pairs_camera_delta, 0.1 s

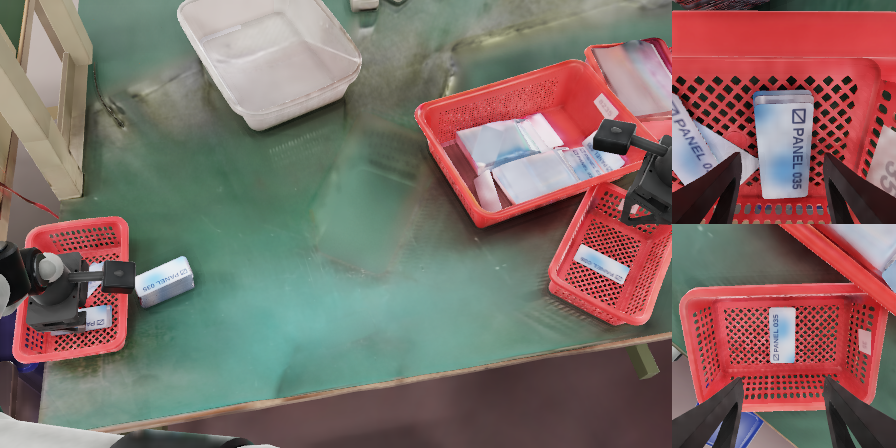R 421 -26 823, -12 44 89, 55 -72 43, 51. L -386 133 877, 0 52 85, 16 84 -51, 51. Camera 850, 0 -52 -85

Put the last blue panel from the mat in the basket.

R: position x=+0 y=+0 z=+0 grip=+1 | L: position x=-3 y=-23 z=-38 rotation rx=-0.2 ry=-0.4 rz=-0.3 grip=+1
